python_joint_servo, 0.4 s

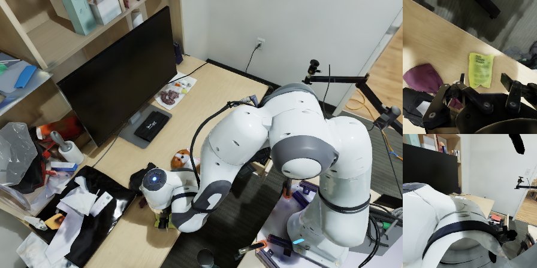R joints 16 24 15 -131 -15 155 8, 449 282 47, 0 0 -100, -58 81 0, 79. Camera 158 441 1056, 35 -45 -82, -79 -61 0
arm.servo_j([0.271, 0.427, 0.261, -2.283, -0.255, 2.703, 0.135])
arm.gripper.move(0.079)

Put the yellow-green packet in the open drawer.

arm.servo_j([0.288, 0.484, 0.241, -2.255, -0.278, 2.722, 0.161])
arm.gripper.move(0.080)
